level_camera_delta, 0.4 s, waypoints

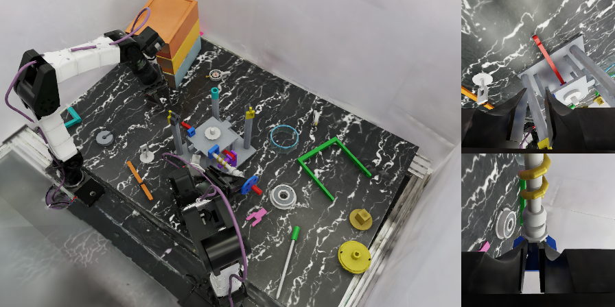R 42 995 521, 70 26 67, 17 -96 20, 16. L -200 958 785, 31 94 12, 89 -33 30, 24. Camera 1105, 1 85 53, 100 -1 0

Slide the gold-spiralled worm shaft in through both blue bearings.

R488496514503501502484 L500499500499499501501
